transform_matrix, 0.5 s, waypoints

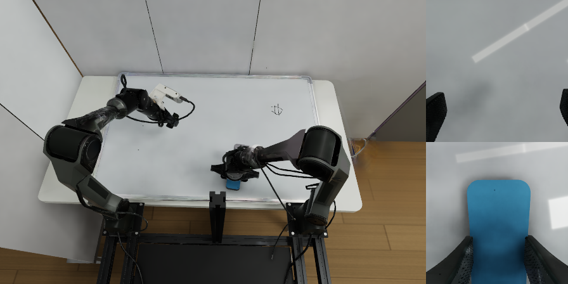R 152 -74 31, 21 -5 -98, -16 -99 1, 42. L 345 187 124, 32 -19 -93, -51 -86 0, 100. Camera -199 -8 938, 47 1 -88, 1 -100 -1
right matrix: 0.964 -0.162 0.211 0.152 -0.156 -0.987 -0.047 -0.074 0.216 0.012 -0.976 0.031; gripper: 0.042
left matrix: 0.798 -0.511 0.320 0.345 -0.473 -0.859 -0.193 0.187 0.374 0.003 -0.928 0.124; gripper: 0.100

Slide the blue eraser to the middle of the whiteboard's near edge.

right matrix: 0.964 -0.172 0.203 0.152 -0.164 -0.985 -0.058 -0.007 0.210 0.023 -0.978 0.028; gripper: 0.000
left matrix: 0.798 -0.511 0.320 0.345 -0.474 -0.859 -0.193 0.187 0.373 0.002 -0.928 0.124
